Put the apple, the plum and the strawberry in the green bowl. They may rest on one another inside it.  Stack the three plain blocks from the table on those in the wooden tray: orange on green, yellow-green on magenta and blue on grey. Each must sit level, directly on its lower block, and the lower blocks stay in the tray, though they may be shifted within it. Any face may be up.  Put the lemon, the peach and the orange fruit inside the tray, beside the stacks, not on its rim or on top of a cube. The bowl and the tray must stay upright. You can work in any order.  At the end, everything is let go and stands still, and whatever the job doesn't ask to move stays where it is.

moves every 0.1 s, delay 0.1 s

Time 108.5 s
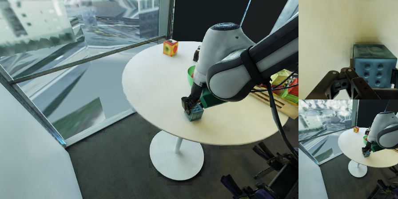C545 R545623352499600501405499469050e605480284

R521426507499494499490
R539425517498488499490
R555430526498483499490
R570447533497479500490
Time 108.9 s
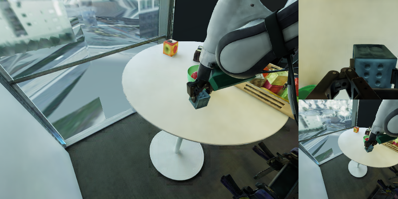C545 R552604358501600503407502462050e612474277

R577462536497476500490
R579478537496474501490
R577488536496472501490
R575494537496472501490
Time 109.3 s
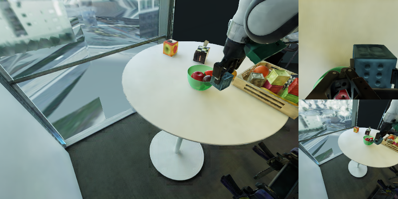C545 R576595371501600503418503443050e620471275

R573496538496472501490
R572497541496472501490
R571499544496472502490
R571501546496472502490
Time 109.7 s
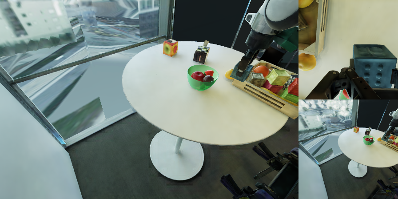C545 R600593383502600503436504424050e624472279

R571502548496471502490
R569502547496472502490
R565502547496474502490
R555502542496478503490
